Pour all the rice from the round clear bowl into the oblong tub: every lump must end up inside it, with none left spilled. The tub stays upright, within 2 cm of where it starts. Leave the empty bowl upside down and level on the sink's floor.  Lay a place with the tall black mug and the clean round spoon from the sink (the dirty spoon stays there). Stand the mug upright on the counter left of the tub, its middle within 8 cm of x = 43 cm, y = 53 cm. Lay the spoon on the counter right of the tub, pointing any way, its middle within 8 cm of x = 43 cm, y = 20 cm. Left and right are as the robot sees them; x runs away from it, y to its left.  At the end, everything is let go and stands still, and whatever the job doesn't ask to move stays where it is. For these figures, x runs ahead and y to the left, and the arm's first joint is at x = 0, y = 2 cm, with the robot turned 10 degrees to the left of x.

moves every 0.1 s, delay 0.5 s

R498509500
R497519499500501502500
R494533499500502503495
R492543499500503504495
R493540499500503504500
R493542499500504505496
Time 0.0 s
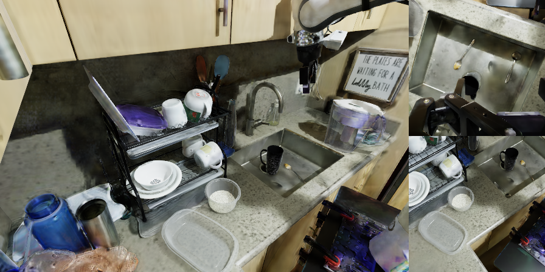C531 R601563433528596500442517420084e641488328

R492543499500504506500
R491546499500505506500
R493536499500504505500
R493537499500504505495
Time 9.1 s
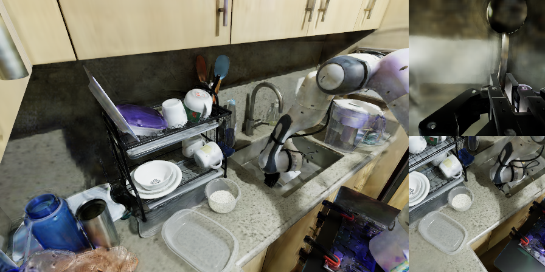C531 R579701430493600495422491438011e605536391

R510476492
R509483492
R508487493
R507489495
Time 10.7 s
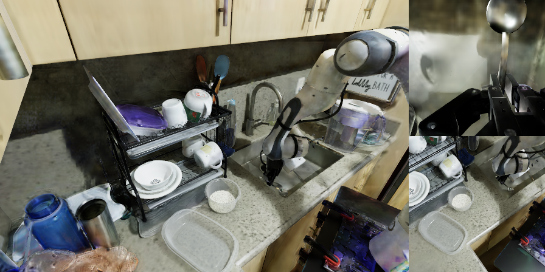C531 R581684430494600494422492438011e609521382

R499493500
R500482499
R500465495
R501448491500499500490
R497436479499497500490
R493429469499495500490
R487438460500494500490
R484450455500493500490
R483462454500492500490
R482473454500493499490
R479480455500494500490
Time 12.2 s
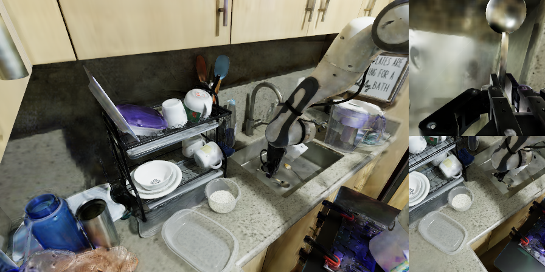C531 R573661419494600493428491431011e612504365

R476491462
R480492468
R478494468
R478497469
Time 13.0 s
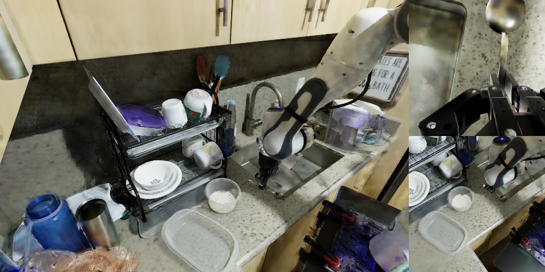C531 R559657398496599491432490427011e608500355

R488506486
R489508488
R490507490
R492508493
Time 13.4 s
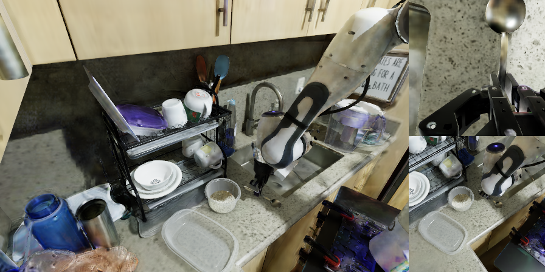C531 R552658389495600491433490427011e606500353

R492508495
R492509497
R492509497
R492507498
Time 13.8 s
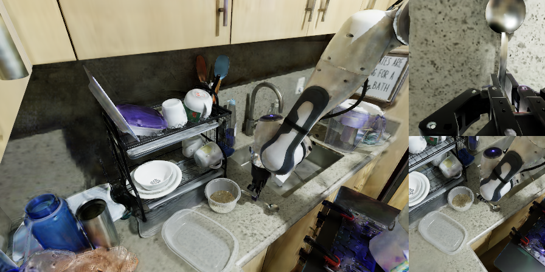C531 R549659385495600492433491427011e604501352

R492506500
R492505501
R493504501
R493503501
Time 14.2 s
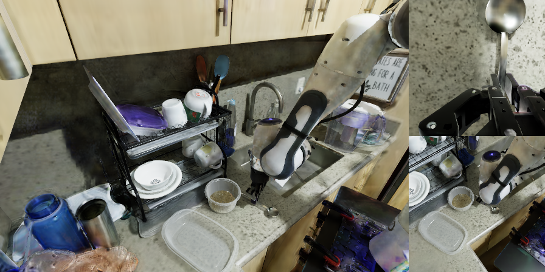C531 R549661383495600492433491427011e602502352

R493502501
R493501501
R493501501
R494501501
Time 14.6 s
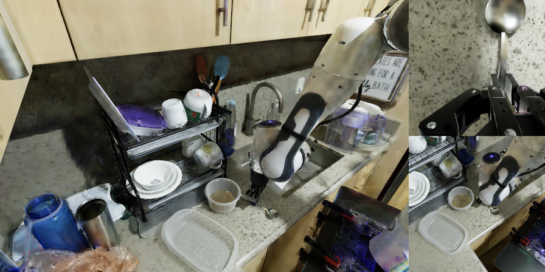C531 R548663382496600492433491427011e601503353

R497501501
hold
hold
hold
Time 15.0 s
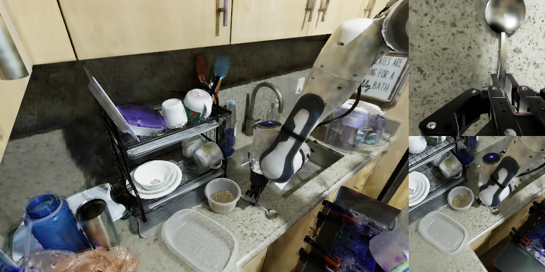C531 R548663383495600493433491427011e601503353

hold
hold
hold
hold
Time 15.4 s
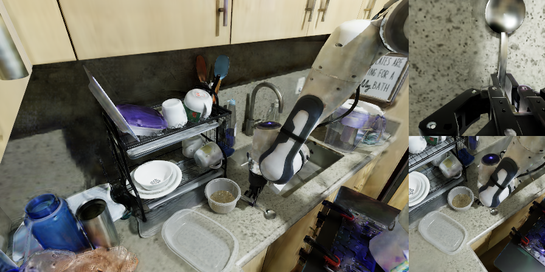C531 R546663382494600494433491426011e600503353

R500499500499500500516
R500499499499500499516
R500498499500500499516
R500498499500500499509
R503491501
R506484504
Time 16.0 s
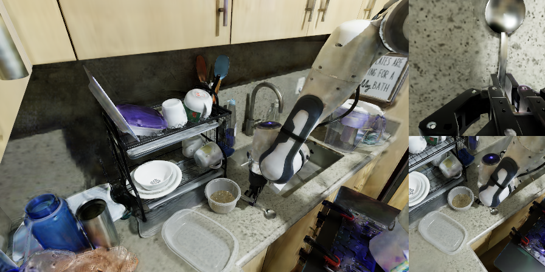C531 R547663383494600494433491427011e600504353

R515474513
R524466521
R532466530499497499500
R537469534500494499500
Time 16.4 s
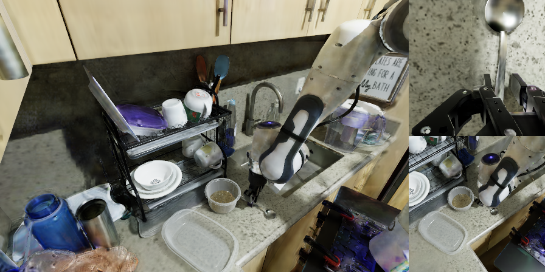C531 R546663383494600494433491427027e601503353

R540474533500492498500
R539481532501489498507
R537486532501487498507
R535489533501486498505
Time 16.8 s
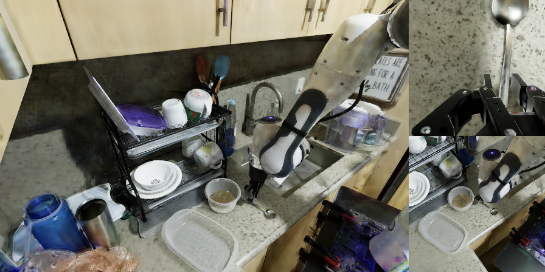C531 R548658389493600494432491427027e605501353

R527492524500489498500
R525493526500487498500
R524494529500485498500
R526495535501484498500
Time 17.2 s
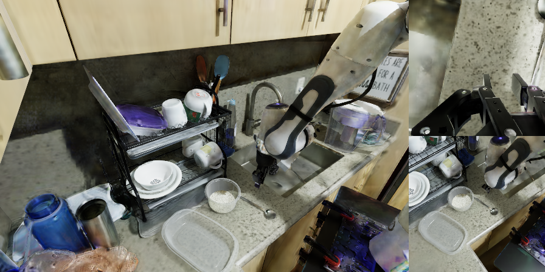C531 R557653400494600495437493423031e611498353

R522496530500487498500
R523499531500486498505
R522501533500485498505
R524502537501483498500
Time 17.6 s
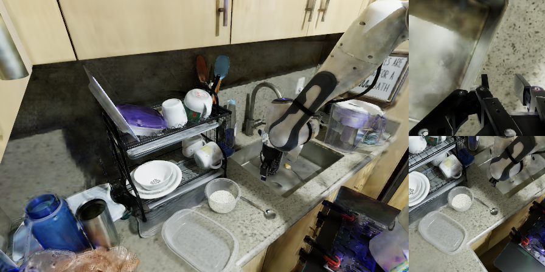C531 R565652409496600497446495416033e614498355

R520502531500486498500
R521502533500486498500
R522502534500485498500
R524502539501483498500
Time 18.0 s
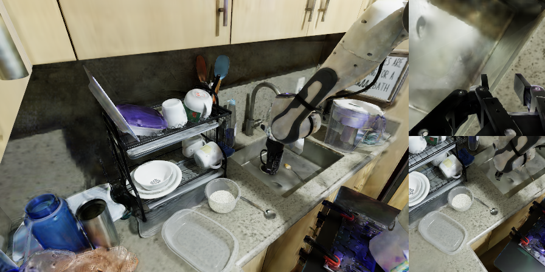C531 R572650419497600499457498410036e616498357

R520502532500486498500
R521502533500486498505
R521502534500485498505
R523502539500483498500
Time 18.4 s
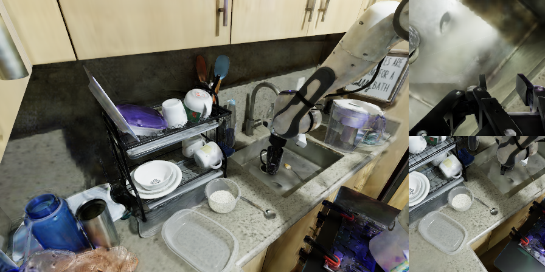C531 R578650429498600501469500405038e618500361

R520502532500486498500
R518502530500487498500
R515502527500488498500
R513501524500488499500
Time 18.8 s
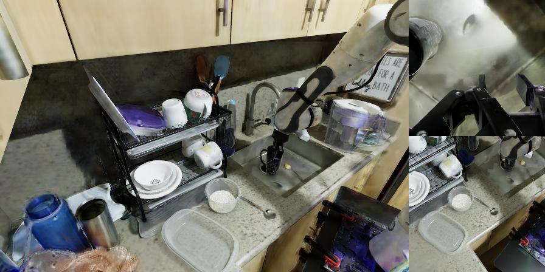C531 R585650440498600503482503402041e619502366

R512501522499489499500
R510501517499491499500
R507501514499492499500
R504501511499493499500
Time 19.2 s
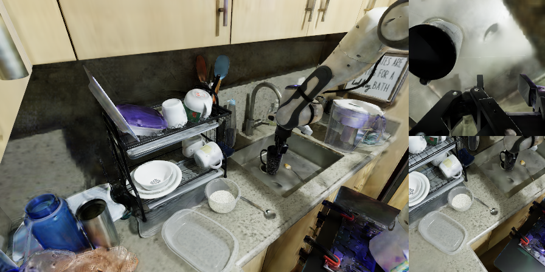C531 R591650450499600505494505400043e621504370

R502501509499494499500
R502501508498494499500
R503501508498494499500
R503500508498494500500
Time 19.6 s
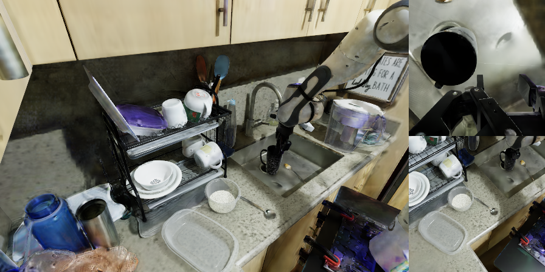C531 R596651456499600506502506400043e623506373

R502500507499495500500
R501500504498496500500
R499501501498497500500
R498501499498498500500
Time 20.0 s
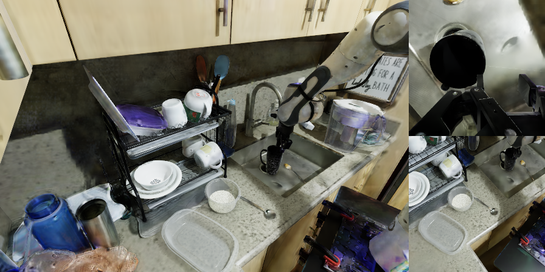C531 R597651459500600507507507400043e623507374

R498500499
R498500499
R498500499
hold
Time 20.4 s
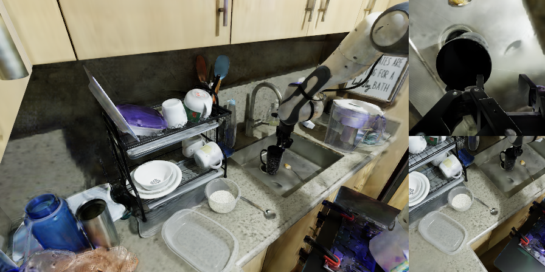C531 R598651461500600507509507401043e624507375

hold
hold
hold
hold
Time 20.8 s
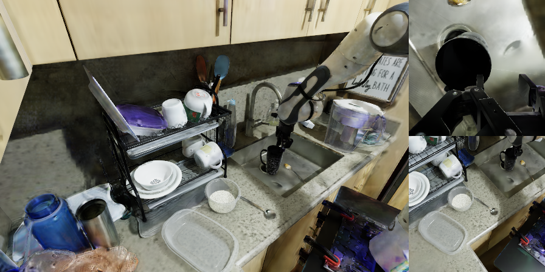C531 R598651461500600506510506401043e624508375

hold
R500508502
R501517503
R501528506
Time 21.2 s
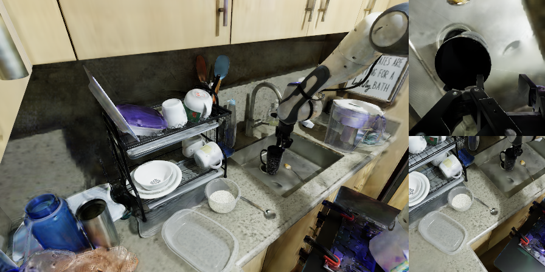C531 R598651461500600506511506401043e624508375

R502537509
R502541511
R501543513
R500535512
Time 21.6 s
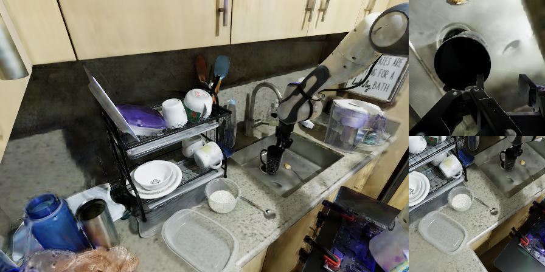C531 R598652461500600505511505401043e623508376

R499526511503499500500
R499516510503499500500
R499508508503499500500
R500503507503500500460
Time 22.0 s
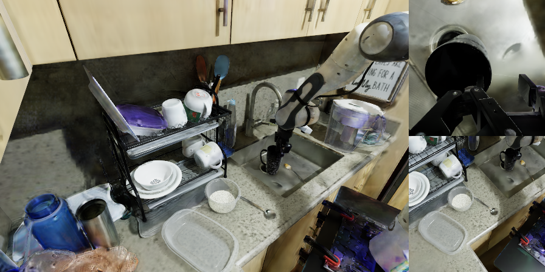C531 R599661461500600503511503401043e622513381

R500501506503500500460
R500500505503500500460
R500500505503500500468
R501501504503500500477
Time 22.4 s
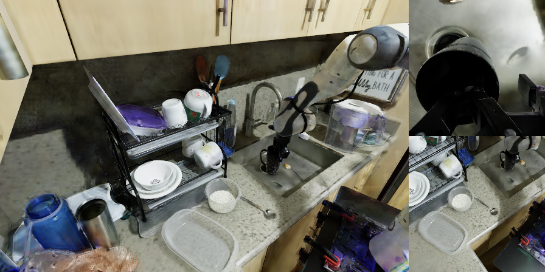C531 R599669463500600503511503401043e621519386

R501501503503500500486
R501502500501500500494
R501501500501500500494
R502501499501500500494
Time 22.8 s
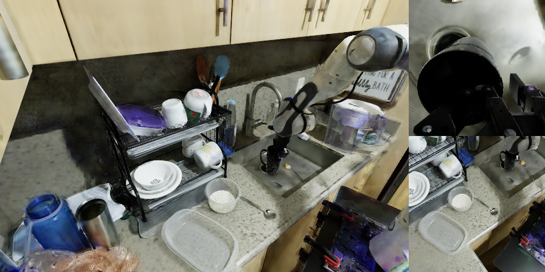C531 R598670463500600503511503401018e621520386

R502501499
R502501499
R502501498
R502501498
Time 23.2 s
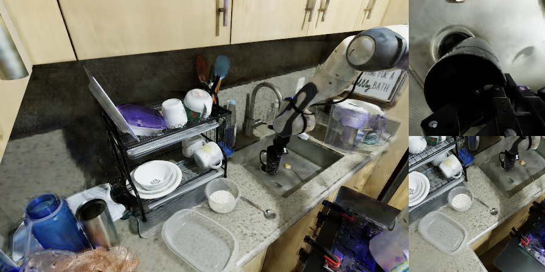C531 R598669464499600505511505401006e621520386

R501493496
R500485493
R497471485
R494457477
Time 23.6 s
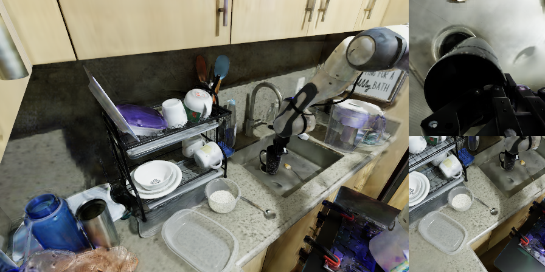C531 R598669465499600506511506401006e621520386

R489441466
R485428458
R488437463
R488435456
R489435451
R488431445
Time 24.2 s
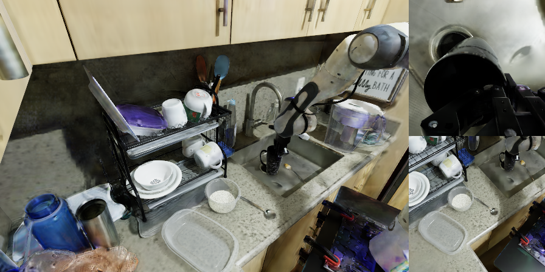C531 R598667462499600506511506401006e621517384

R491443455
R491440453
R492442454
R492441453
